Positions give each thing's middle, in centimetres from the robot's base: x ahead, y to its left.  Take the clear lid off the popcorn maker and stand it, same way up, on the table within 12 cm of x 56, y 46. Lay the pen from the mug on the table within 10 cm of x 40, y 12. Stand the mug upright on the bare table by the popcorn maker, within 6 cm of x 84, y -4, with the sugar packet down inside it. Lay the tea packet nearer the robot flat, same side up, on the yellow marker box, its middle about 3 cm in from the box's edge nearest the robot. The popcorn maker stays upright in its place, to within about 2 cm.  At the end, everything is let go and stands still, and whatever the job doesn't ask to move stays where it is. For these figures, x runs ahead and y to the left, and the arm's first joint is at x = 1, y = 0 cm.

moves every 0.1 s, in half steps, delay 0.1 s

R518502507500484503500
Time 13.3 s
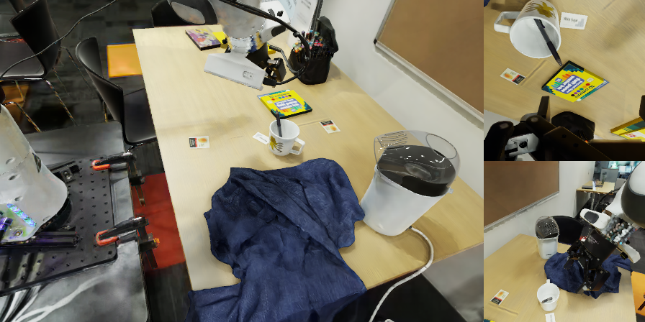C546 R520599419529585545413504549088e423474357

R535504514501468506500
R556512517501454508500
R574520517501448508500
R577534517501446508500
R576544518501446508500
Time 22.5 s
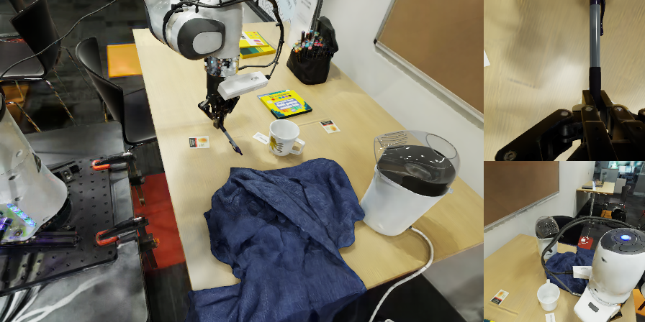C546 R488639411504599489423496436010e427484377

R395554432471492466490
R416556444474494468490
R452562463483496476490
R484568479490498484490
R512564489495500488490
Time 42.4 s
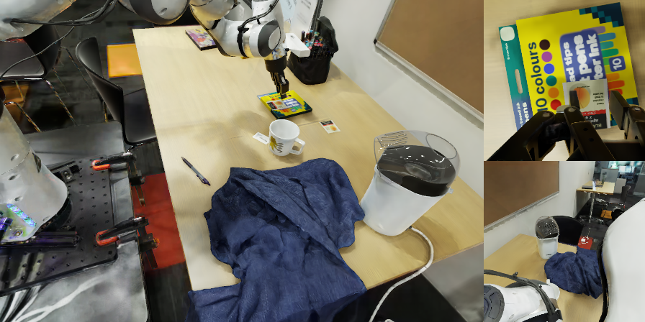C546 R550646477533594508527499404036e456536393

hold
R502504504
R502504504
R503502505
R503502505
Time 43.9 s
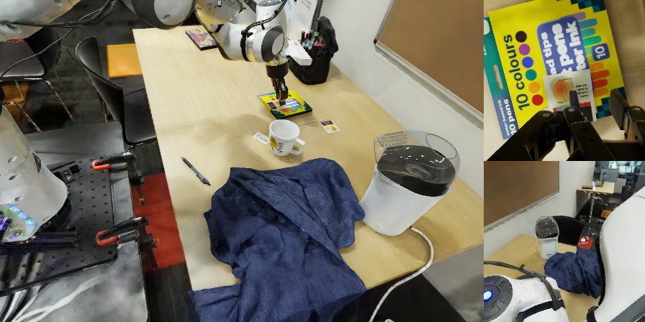C546 R549651466525597505517500401036e462533385

R450456350484540513500e543404375
R448426356483538504500e531394368
R451402364483534496500e517390366
R461390374485530487500e503394373
R472392386487526481500e492402387
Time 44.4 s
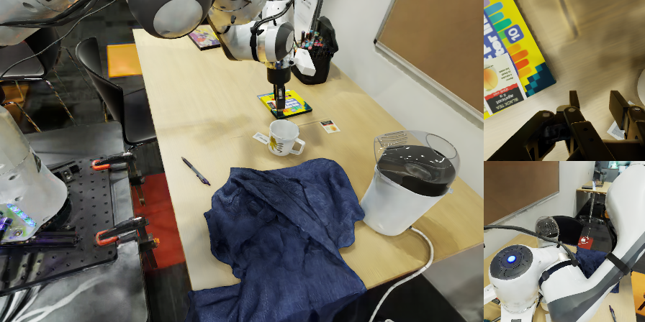C546 R544640445520598495496495400036e469522364

R480408401487522479500e485418408
R485434420488518480500e485438436
R487464443490512487500e485458464
R492484460490510490500
R497492469491508492500
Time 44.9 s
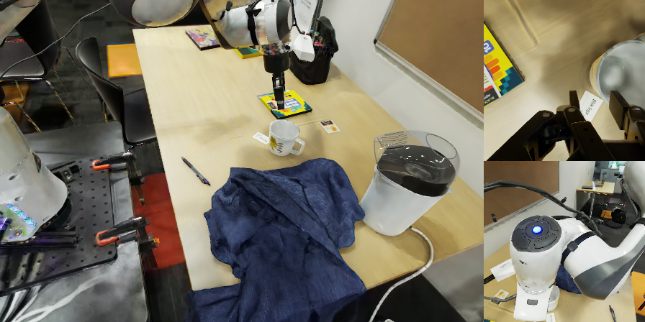C546 R541629435526596491488494401036e469512351

R503494474492506491500
R508492475494506492500
R508492475494506492500
R508492478495506493500
R506494484495504496500
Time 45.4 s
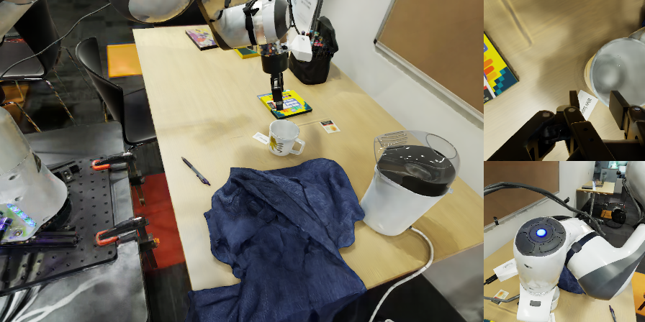C546 R541628433528595488486492401036e468511351

R503496490
R501500496
hold
hold
R500502503
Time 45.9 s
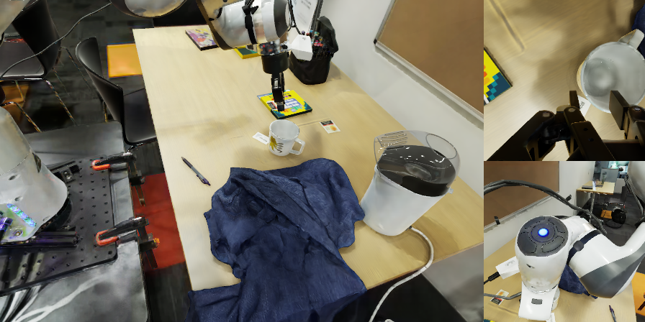C546 R541628431529595486485491402036e468510351

R502502504
R502502504
R502502504
R502502504
R502502504
R502502504
R512520502
R521538499
R528556500
R533564504
R531566510
R525552513
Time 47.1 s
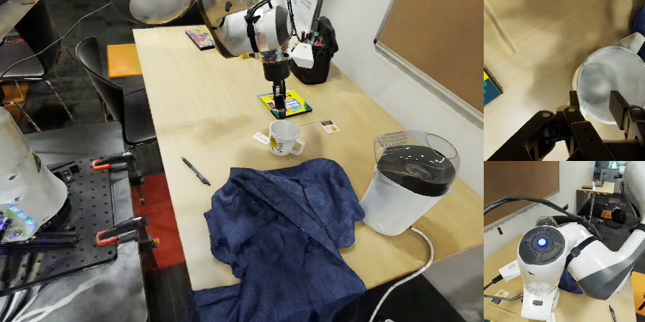C546 R544634429529594484484488402036e469513352

R521544515
R519538515
R517534514
R515532513
R514528511
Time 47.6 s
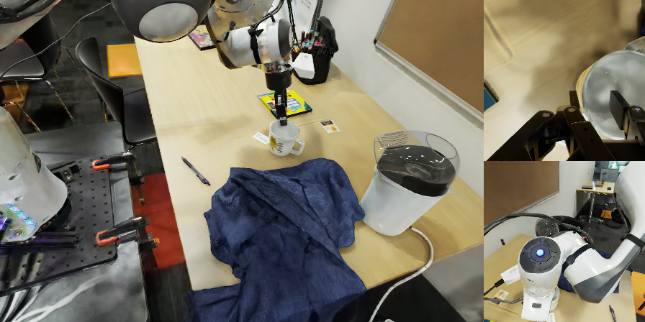C546 R546640429529595485484489402036e471518353

R514528511
R513528513
R511530512
R511526512
R508522512
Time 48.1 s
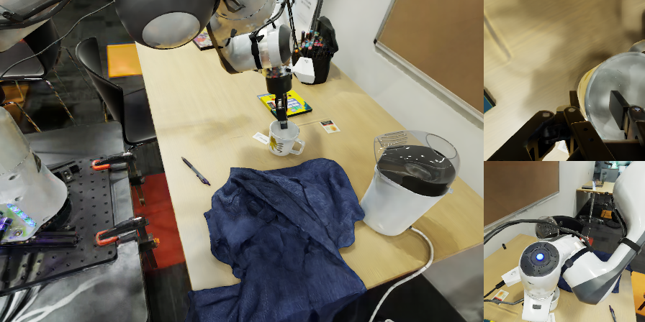C546 R547643428529595485485489402036e472520353

R510516513
R508512512506500499482
R508512512504500498482
R508512512504500498485
R507512511503500500494
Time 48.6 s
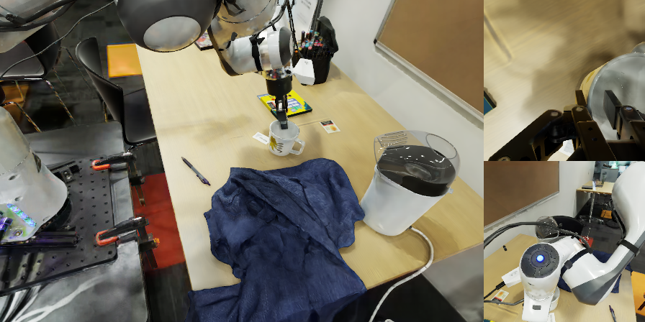C546 R547644429529594485485490402018e472521354

R504510508
R502504504
hold
hold
hold
